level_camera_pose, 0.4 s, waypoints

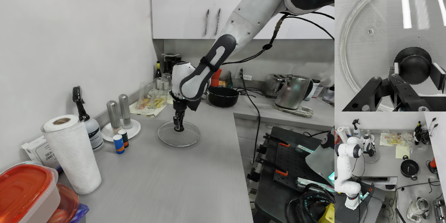R 70 439 642, 2 100 1, -41 2 -91, 48. Camera 494, 0 48 88, 100 -1 0
R518610411502600501459502409048

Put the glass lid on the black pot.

R517611411501600500459500409005
